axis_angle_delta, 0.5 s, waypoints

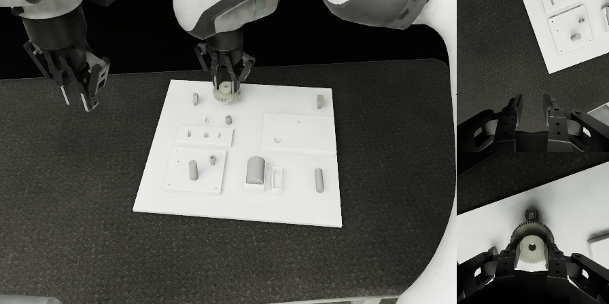R 664 -36 66, -1 -1 -100, -50 -87 1, 31. L 420 200 257, 0 0 -100, -51 -86 0, 27. Camera -124 14 706, 67 -4 -74, -8 -100 -1

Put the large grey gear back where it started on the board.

right position: 1.6 -13.5 1.6; rotation: 0.96 0.17 0.23 0.8; gripper: 0.0
left rotation: -0.39 -0.92 -0.09 0.1
